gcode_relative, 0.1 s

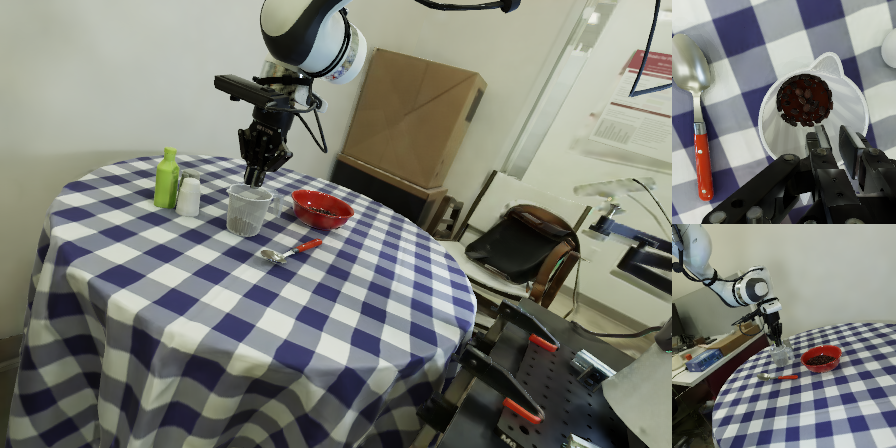R 690 75 104, 0 11 -99, 99 12 2, 11. Camera 200 500 314, 50 -79 -36, -74 -61 30

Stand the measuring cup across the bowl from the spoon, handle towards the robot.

G91 G1 X0.5 Y-0.6 Z1.2 A-0.3 B-0.2 C0.1 S11.5
